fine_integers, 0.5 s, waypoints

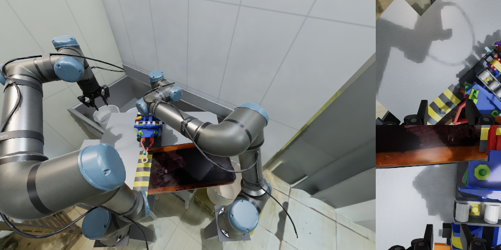R 579 71 221, -1 -1 -100, -8 100 -1, 36. L 489 367 410, 0 0 -100, 72 -69 0, 48. Camera -92 -51 951, 63 -4 -77, -4 -100 2
57891,7118,22101,1183,-31295,90,3573,48930,36749,40951,-28849,-12349,7,4806

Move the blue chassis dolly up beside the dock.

60590,17966,18914,121,-31408,37,3527,48935,36767,40968,-28847,-12351,8,4817
